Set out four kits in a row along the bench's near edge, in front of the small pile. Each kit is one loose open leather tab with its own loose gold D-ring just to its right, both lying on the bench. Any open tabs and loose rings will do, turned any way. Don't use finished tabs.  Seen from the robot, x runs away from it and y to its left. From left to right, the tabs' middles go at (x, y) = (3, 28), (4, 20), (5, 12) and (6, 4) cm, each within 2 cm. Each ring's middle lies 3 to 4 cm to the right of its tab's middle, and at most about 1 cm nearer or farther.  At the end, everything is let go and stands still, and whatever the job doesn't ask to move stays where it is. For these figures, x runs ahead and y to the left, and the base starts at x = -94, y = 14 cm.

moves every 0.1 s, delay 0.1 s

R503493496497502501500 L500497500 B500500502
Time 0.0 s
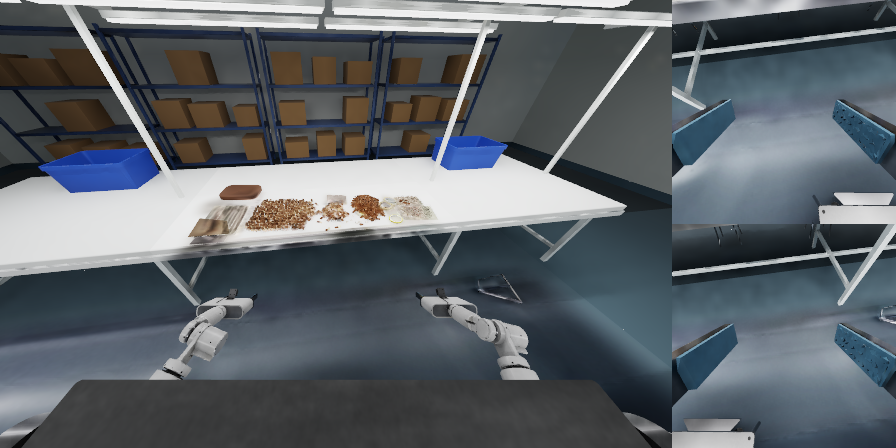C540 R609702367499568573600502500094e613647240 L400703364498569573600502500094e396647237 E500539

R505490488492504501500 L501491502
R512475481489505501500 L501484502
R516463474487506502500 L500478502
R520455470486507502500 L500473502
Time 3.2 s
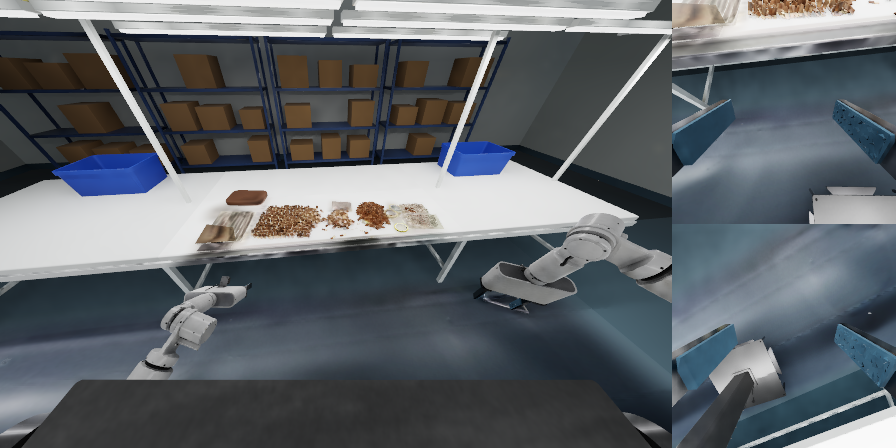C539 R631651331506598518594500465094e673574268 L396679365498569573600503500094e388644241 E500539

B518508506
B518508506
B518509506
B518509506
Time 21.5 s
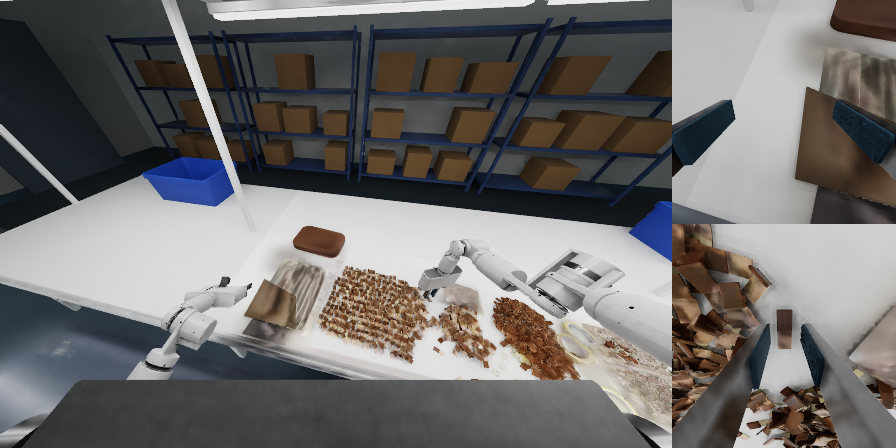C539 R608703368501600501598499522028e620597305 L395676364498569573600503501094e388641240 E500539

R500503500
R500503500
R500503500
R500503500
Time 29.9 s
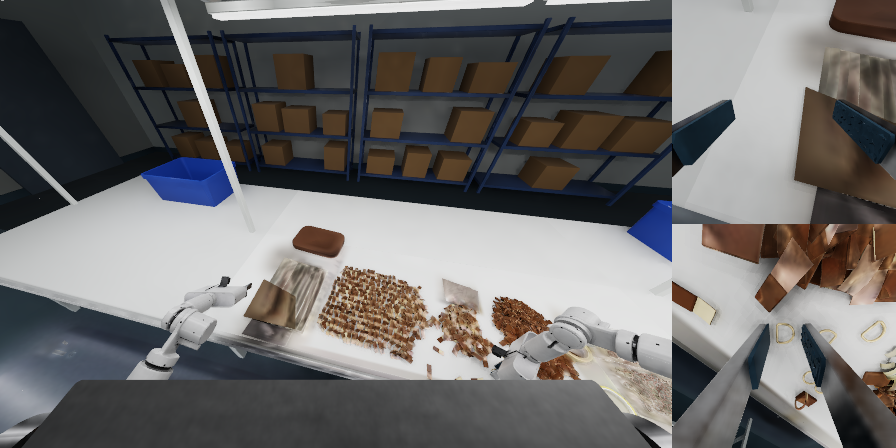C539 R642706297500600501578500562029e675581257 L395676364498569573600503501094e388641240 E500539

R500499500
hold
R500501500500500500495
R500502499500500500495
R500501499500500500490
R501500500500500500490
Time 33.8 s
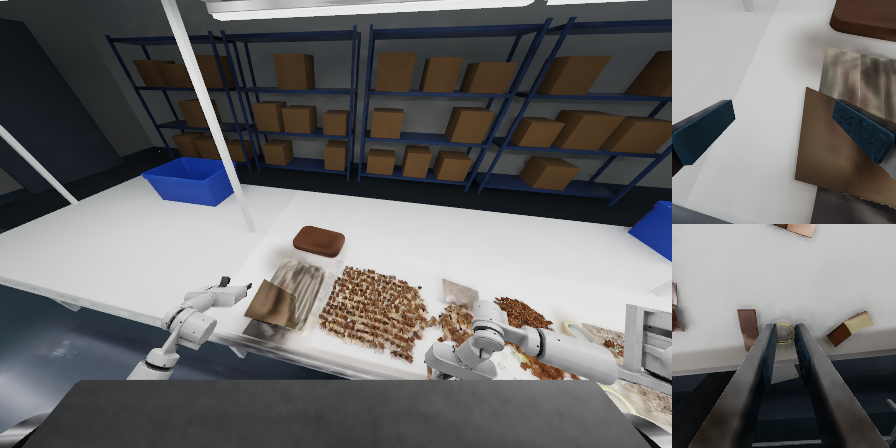C539 R591706294500600501595501468016e654607273 L395676364498569573600503501094e388641240 E500539

hold
hold
R500499500500500500514
R500499500500500500511
R500497500
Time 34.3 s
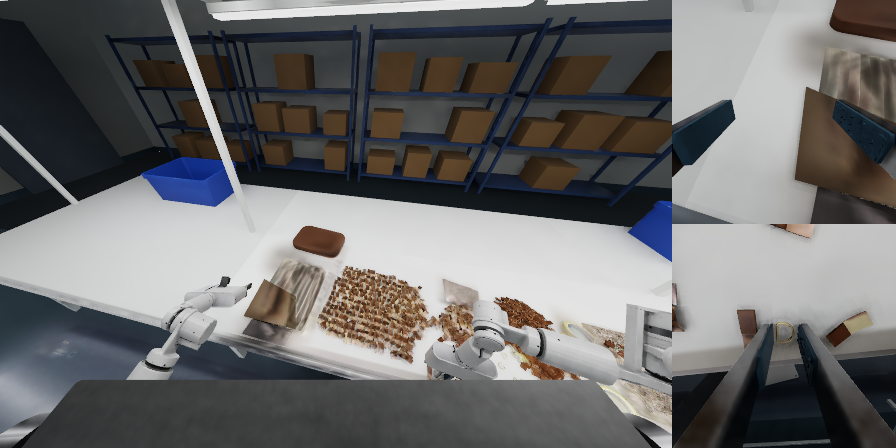C539 R591706294500600501595501468025e654607272 L395676364498569573600503501094e388641240 E500539

R500495500
R504492499500507500500
R507489498500515500500e508489502
R515492496500526500500e513488496
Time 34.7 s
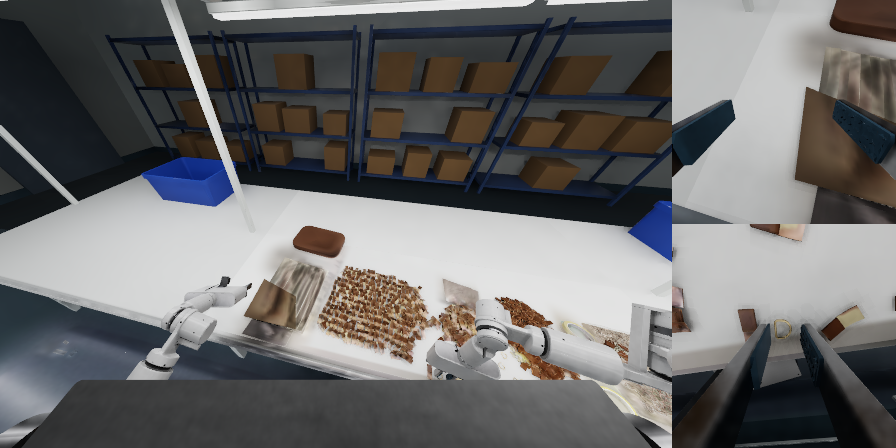C539 R592703293500600500592501460028e655605272 L395676364498569573600503501094e388641240 E500539

R521495495500535500500
R524499493499539500500
R524501493500539500500
R519505495500528500500
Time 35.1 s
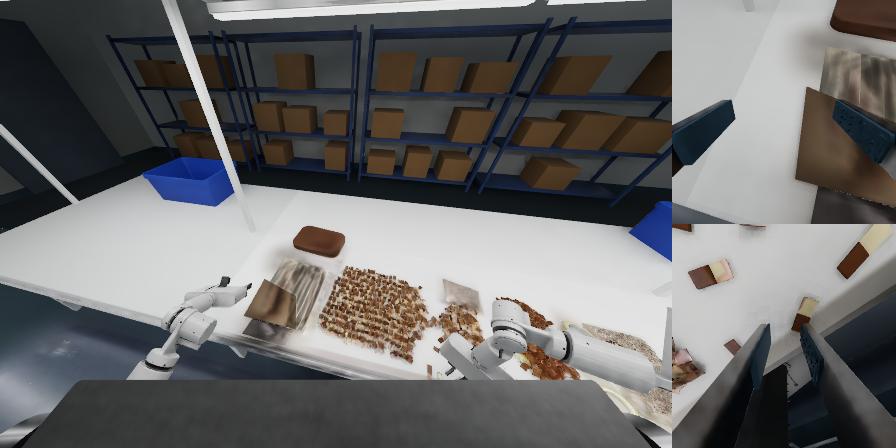C539 R601701292499600500559501419028e661601267 L395676364498569573600503501094e388641240 E500539

R514508496500518500500
R507508498500510500500
R502507499
R500503500e499498506
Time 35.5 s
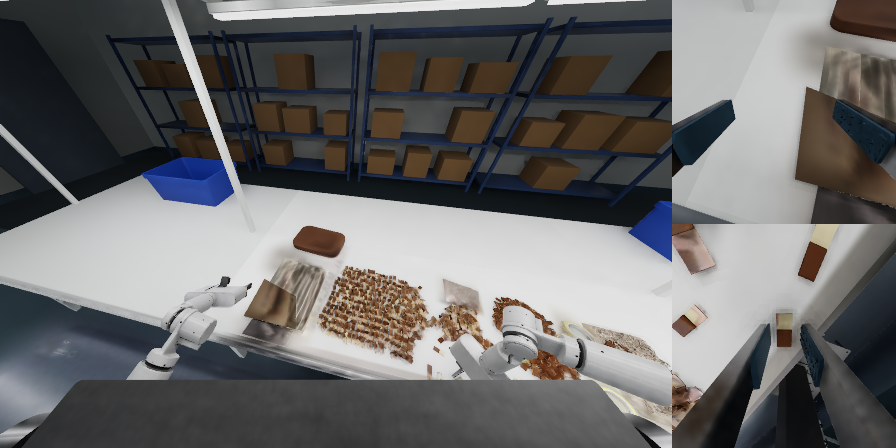C539 R605704290499600500538501407028e664600263 L395676364498569573600503501094e388641240 E500539

Re500496506
hold
hold
hold
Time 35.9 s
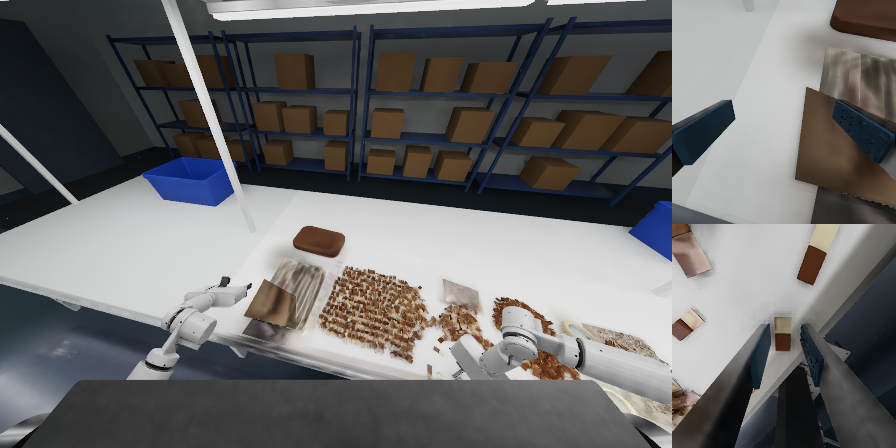C539 R606705290500600501538501408028e664599264 L395676364498569573600503501094e388641240 E500539

R499501500
R498502500
R498502500
R498502500500501500500
R498502500e498498508
R498502500e498497509
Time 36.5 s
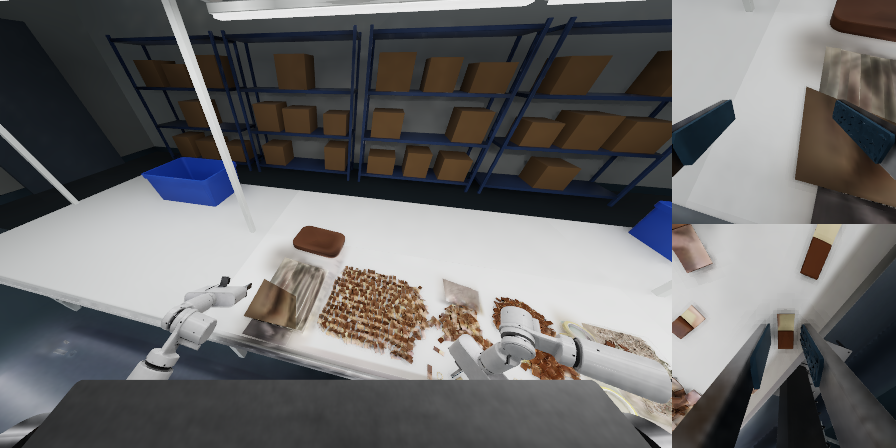C539 R605705290499600500537501407028e664600264 L395676364498569573600503501094e388641240 E500539

R498501502
R499502501
R500502500
R500502500
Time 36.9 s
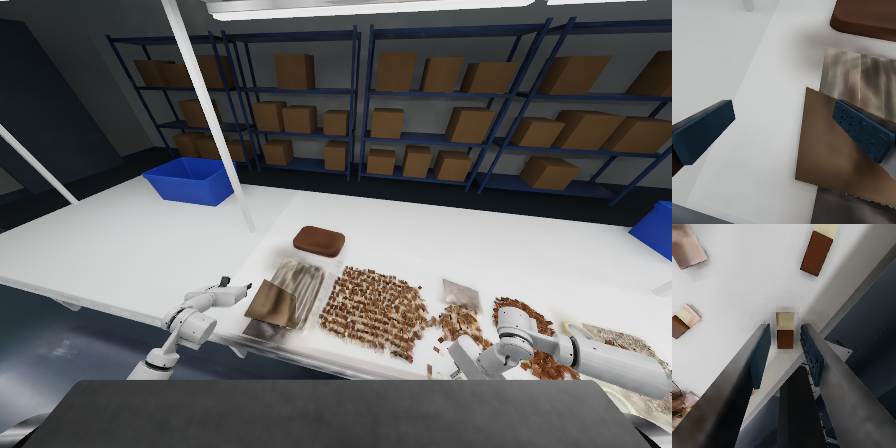C539 R604706290499600501537501407028e663599266 L395676364498569573600503501094e388641240 E500539

R500502500
R500503500e499497508
R500503500e499496509
R500500500
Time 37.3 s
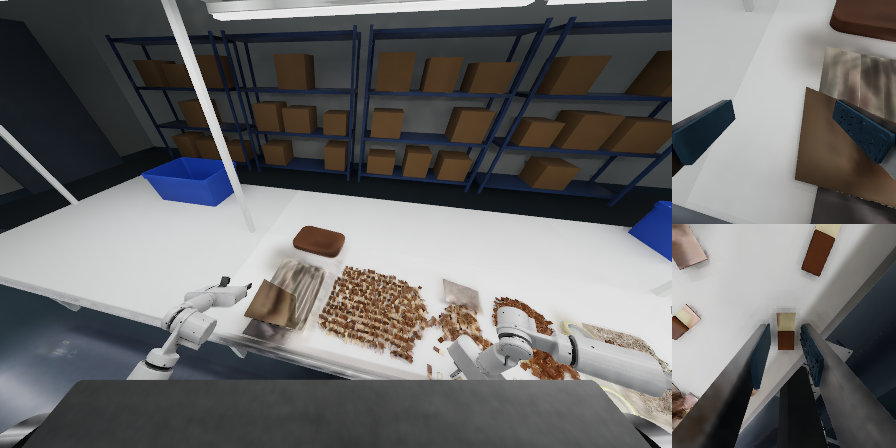C539 R604706290499600501537501407028e663598267 L395676364498569573600503501094e388641240 E500539

R500500500
R500500501
R500499500
R500498499
hold
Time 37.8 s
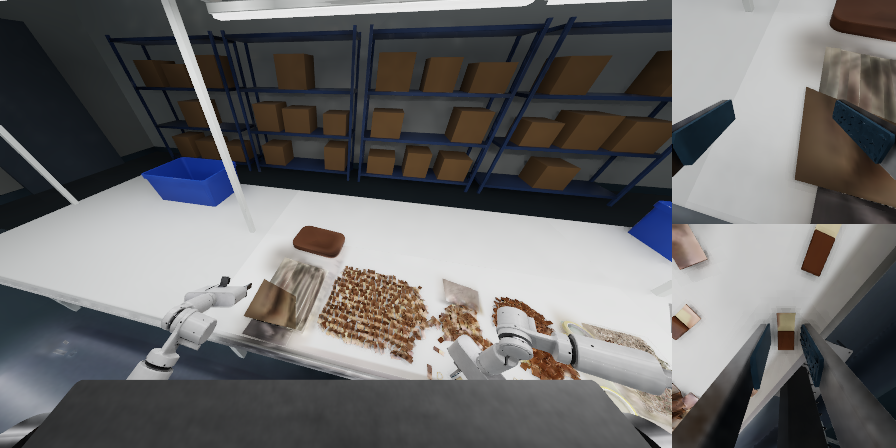C539 R604706290499600501537501407028e663598268 L395676364498569573600503501094e388641240 E500539

hold
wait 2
R500501500500500500495
R500502501500500500495
R500501501500500500490
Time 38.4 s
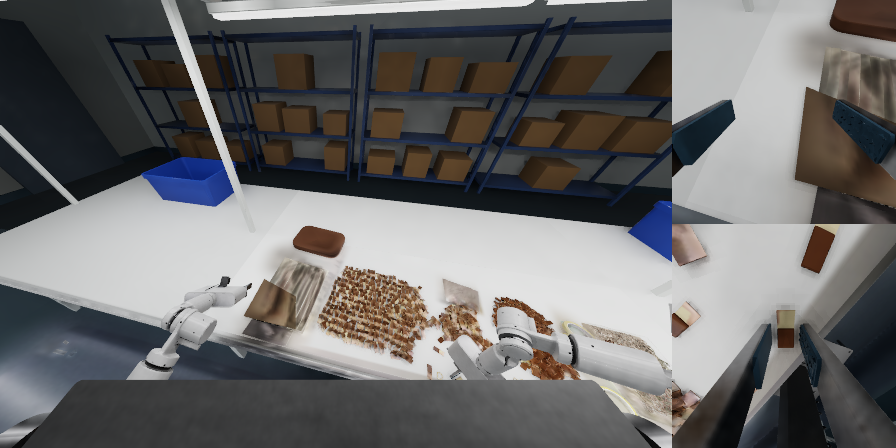C539 R604706290499600501537501407025e663598268 L395676364498569573600503501094e388641240 E500539

R500501500500500500490
R500501500500500500490
R500500500500500500492
R501500500500500500493
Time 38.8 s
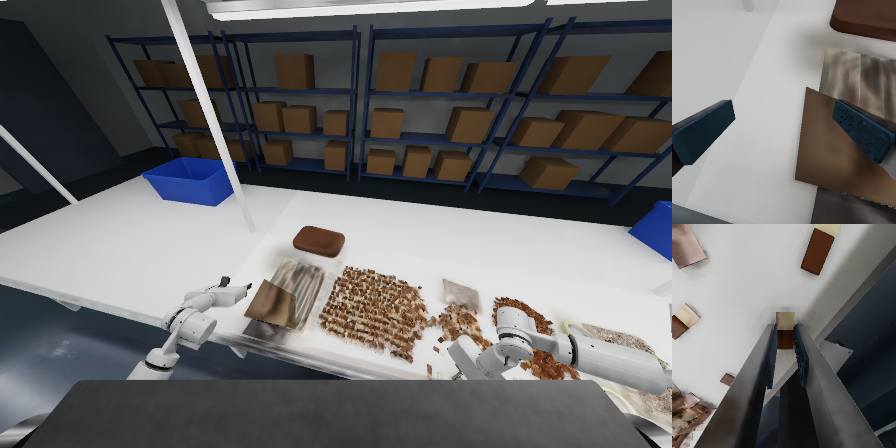C539 R604706290499600501537501407014e663598268 L395676364498569573600503501094e388641240 E500539

R500501500500500500495
R500499500500500500495
R500498500500500500505
R500496500
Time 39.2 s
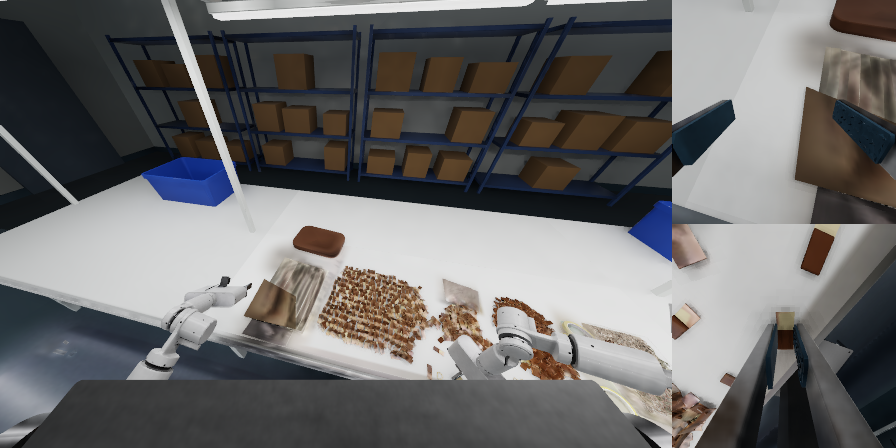C539 R604706290499600501537501407014e663597269 L395676364498569573600503501094e388641240 E500539

R500494500e501492507
R500491501500487500500e502488511
R500489502500473500500
R497493503500464500500
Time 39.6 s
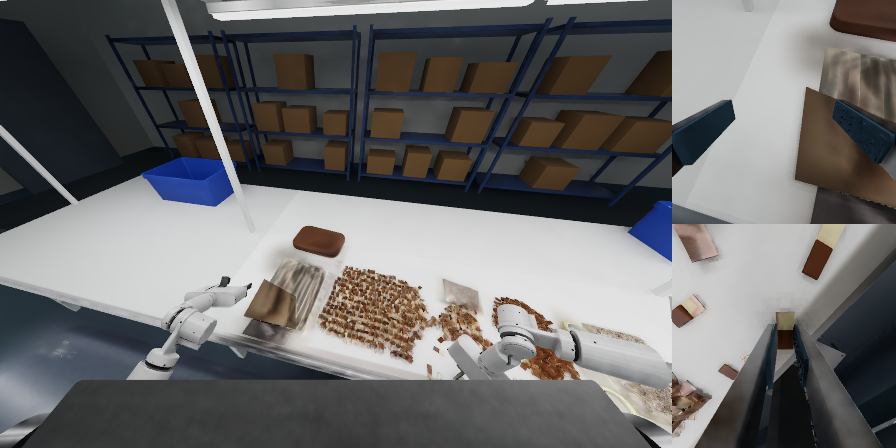C539 R604703290499600500550500413014e664594271 L395676364498569573600503501094e388641240 E500539

R495498504500458500500
R496503503500461500500
R498507502500465499500
R499507501500480500500
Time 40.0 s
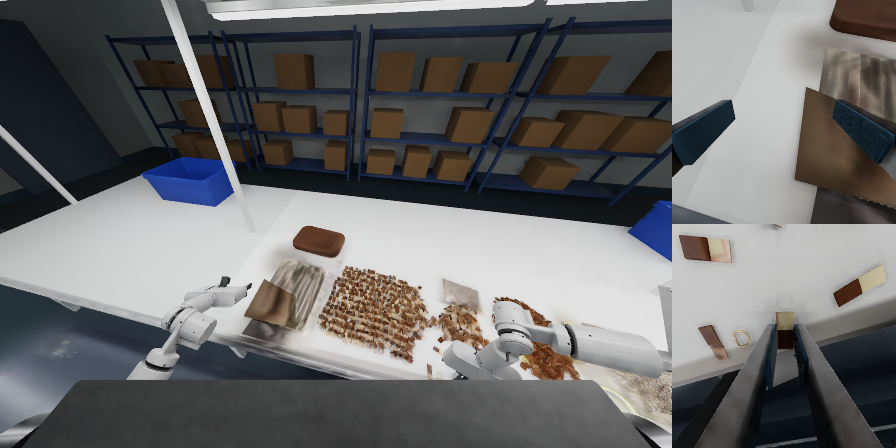C539 R603703291500600500590500456014e663592275 L395676364498569573600503501094e388641240 E500539

R499505501500494500500
R500504500
R501504499
R500504500
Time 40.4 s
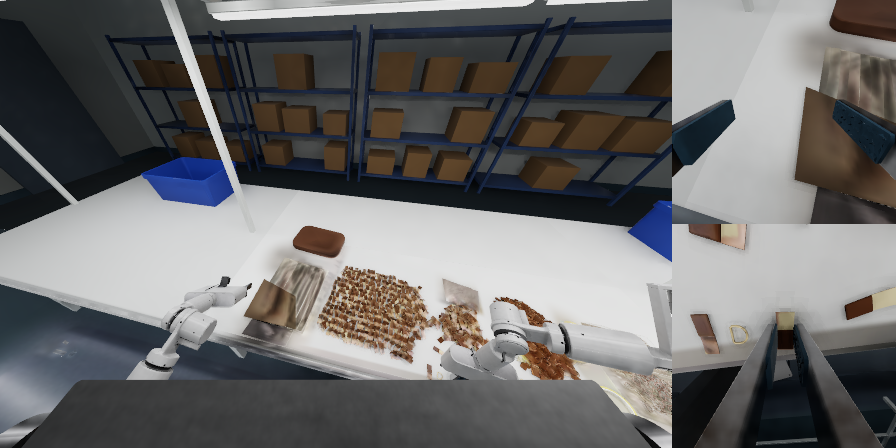C539 R603704291500600500594500467014e661592277 L395676364498569573600503501094e388641240 E500539

R500503500e499496505
Re499495506
R500501501
hold
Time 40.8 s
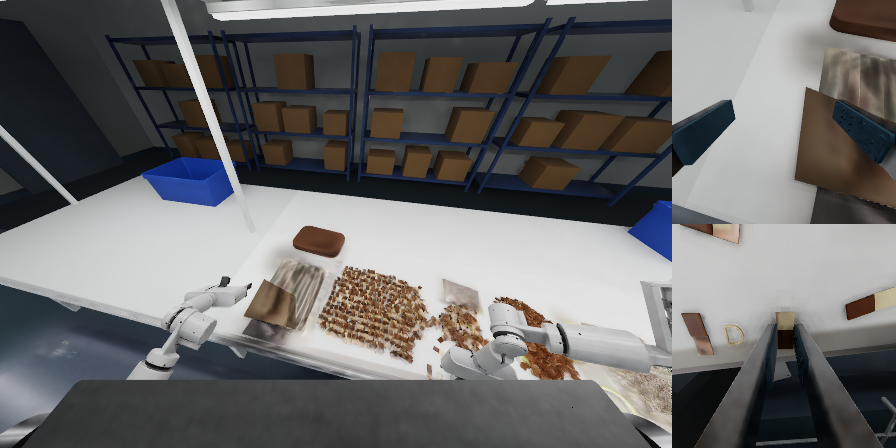C539 R603706291501600500595499467014e661592278 L395676364498569573600503501094e388641240 E500539

hold
hold
hold
R500500501500500500514
R500500501500500500513
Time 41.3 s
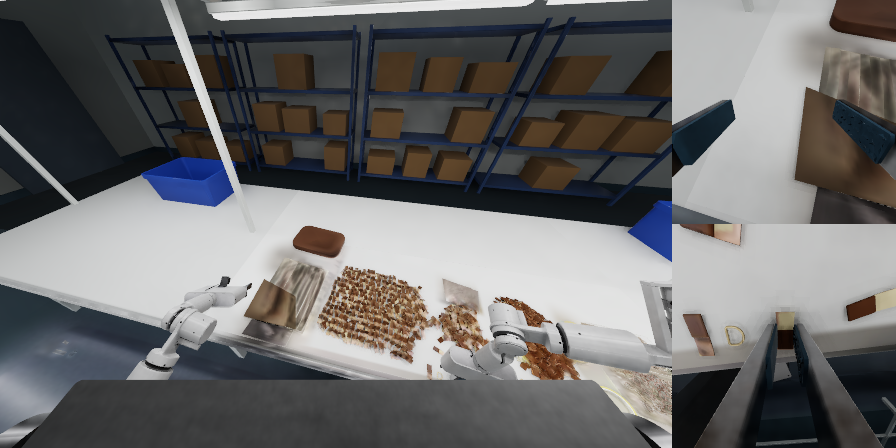C539 R603706291500600500594499467020e661592278 L395676364498569573600503501094e388641240 E500539

R500498500500500500506
R500495500
R504492500500507500500
R507490500500513500500
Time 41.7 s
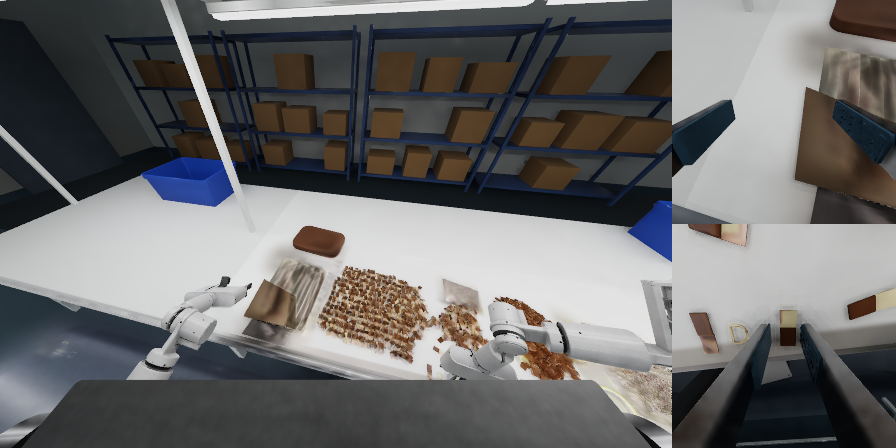C539 R603704291500600500594500465027e661591278 L395676364498569573600503501094e388641240 E500539

R515492500500526500500
R521494500501537500500e514489485
R526498499500542500500e516488481
R528499499500544500500
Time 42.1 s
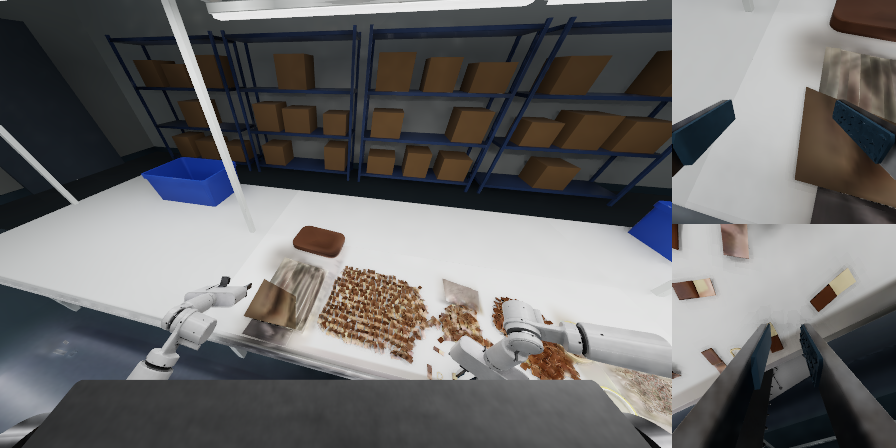C539 R609701291500600500570500428027e666587273 L395676364498569573600503501094e388641240 E500539

R528501499500543500500
R525503499500540500500
R519506499500529500500
R513508499500519500500
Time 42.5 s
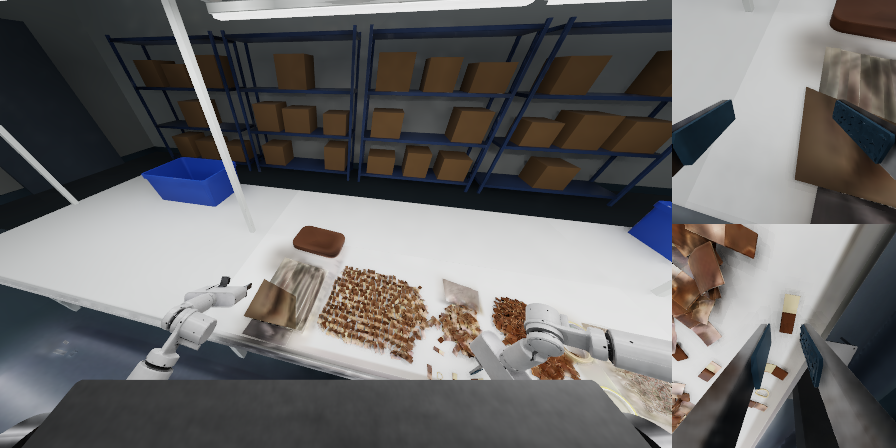C539 R620702291500600500516500401027e671584265 L395676364498569573600503501094e388641240 E500539

R506507500500509500500
R502506500
R500503500
hold
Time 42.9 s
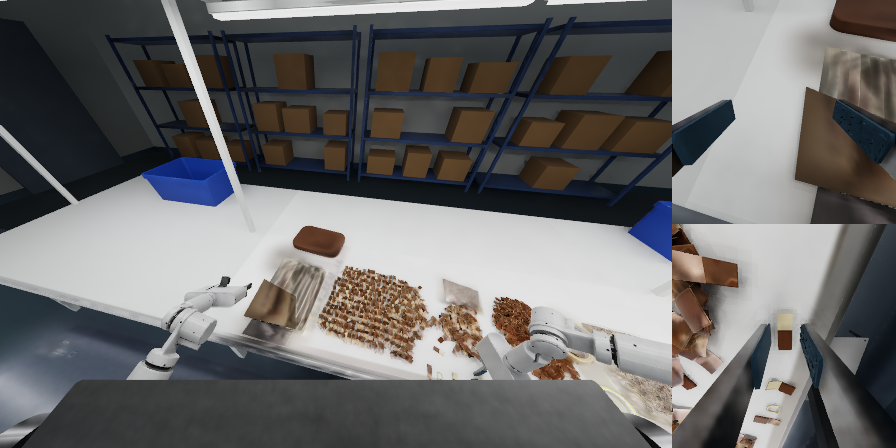C539 R623704291500600500503500400027e672584263 L395676364498569573600503501094e388641240 E500539

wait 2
R499504501500500500495
R498507501500501500495
R499506500500501500490
R499503500500500500490
